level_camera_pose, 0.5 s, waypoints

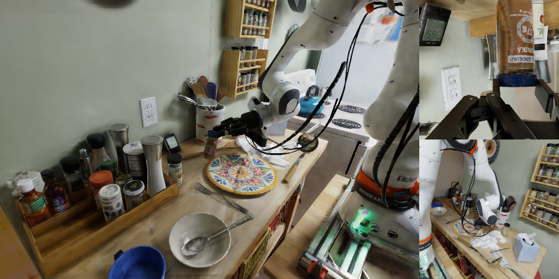R 43 316 703, -92 23 -31, 30 -8 -95, 47. Camera 468, 2 45 90, 100 -4 0
R511579426408523469530492405047

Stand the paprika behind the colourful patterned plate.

R494581421411531467534499406008
